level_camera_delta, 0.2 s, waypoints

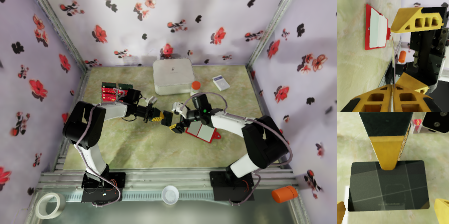R 23 747 393, -83 54 13, 17 2 99, 92. L -33 742 400, 95 26 -16, 26 -96 -2, 0. Camera 851, 0 86 50, 100 0 0

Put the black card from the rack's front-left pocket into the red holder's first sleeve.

R500500500500500500494 L500500500500500500499
